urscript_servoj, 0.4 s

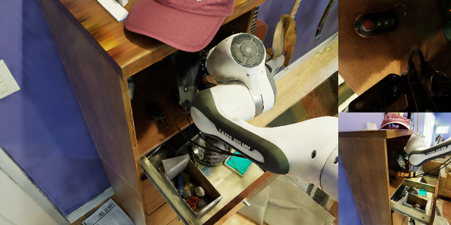R joints -18 1 9 -114 -4 150 106, 692 -102 60, 54 -12 -83, 77 -34 54, 13. Camera 220 293 764, 48 -30 -83, -53 -85 1
servoj([-0.3073, 0.0203, 0.1646, -1.9951, -0.0740, 2.6195, 1.8575])
rq_move(215)

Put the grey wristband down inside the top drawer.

servoj([-0.3065, 0.0282, 0.1628, -1.9841, -0.0727, 2.6213, 1.8522])
rq_move(254)
